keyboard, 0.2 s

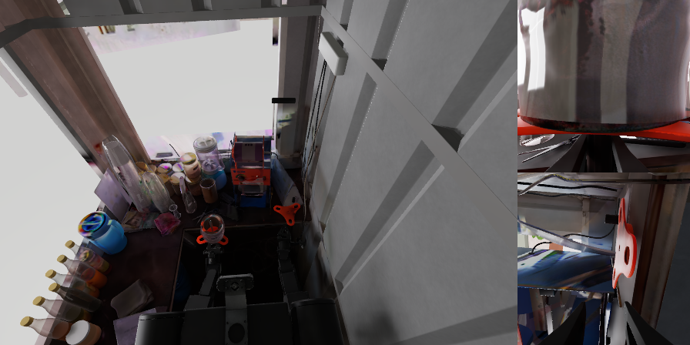R 112 1151 625, 10 -1 100, 9 100 0, 32. L -264 1138 578, -1 -50 86, 99 8 6, 18. Camera 1188, -2 75 67, 100 3 0

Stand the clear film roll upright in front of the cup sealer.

R> a22 r10 s7 q2 l3 L> x18
